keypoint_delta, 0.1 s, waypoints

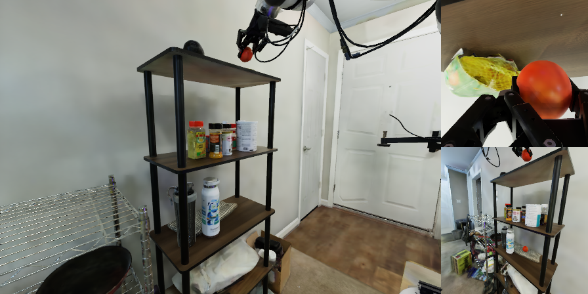R 107 -270 824, -33 65 68, -90 -1 -44, 49. Camera 504, 0 16 99, 100 0 0

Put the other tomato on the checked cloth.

R570514431502501503496502496
